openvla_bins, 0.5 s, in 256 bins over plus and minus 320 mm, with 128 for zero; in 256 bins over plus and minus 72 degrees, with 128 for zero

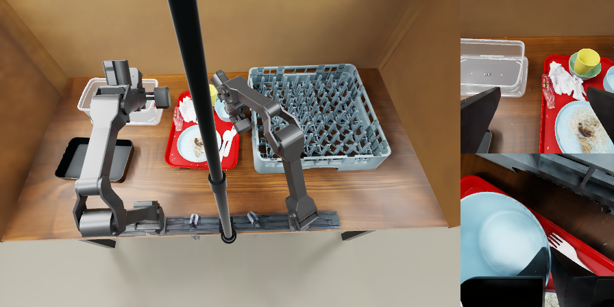R 20 -150 967, 8 21 98, 45 87 -22, 1. L -274 -187 758, 0 -35 94, 100 -2 0, 86. Camera 859, -2 -48 -87

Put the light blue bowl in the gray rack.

145 113 104 128 131 135 0 128 128 128 128 128 128 255
